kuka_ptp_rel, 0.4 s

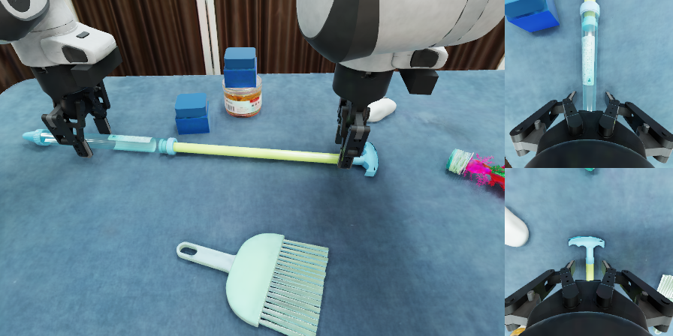R joints 8 22 4 -134 -4 157 65, 511 -141 32, 2 1 -100, -100 9 -2, 55. L joints 13 26 -7 -128 7 153 51, 541 307 24, 0 0 -100, -100 9 0, 60. Camera 111 -12 348, 74 5 -67, 5 -100 -2

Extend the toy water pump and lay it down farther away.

R: PTP_REL {A1 -0.89, A2 -10.04, A3 1.13, A4 0.22, A5 1.70, A6 -10.29, A7 -1.17}
R: GRIP(55.4)
L: PTP_REL {A1 0.38, A2 -9.51, A3 -0.79, A4 0.17, A5 -2.90, A6 -9.58, A7 2.02}
L: GRIP(59.8)
